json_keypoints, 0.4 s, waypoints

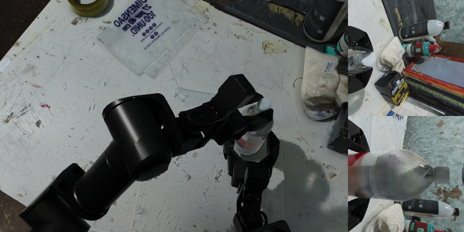R 590 1 87, 93 30 -21, 31 -95 1, 77. L 576 -1 261, 72 -45 -53, -53 -85 0, 29. Camera 169 13 1113, 33 16 -93, 44 -90 0
{"right": {"points": [478.6, -34.9, 112.6, 575.2, 47.2, 87.1, 605.2, -44.9, 87.8]}, "left": {"points": [489.5, 52.8, 325.0, 563.0, -21.6, 261.3, 588.8, 19.9, 261.3]}}

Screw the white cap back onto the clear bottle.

{"right": {"points": [478.8, -35.0, 112.8, 581.7, 27.8, 87.4, 599.1, -25.7, 87.8]}, "left": {"points": [490.3, 49.1, 325.1, 571.4, -13.2, 261.5, 582.0, 3.8, 261.5]}}
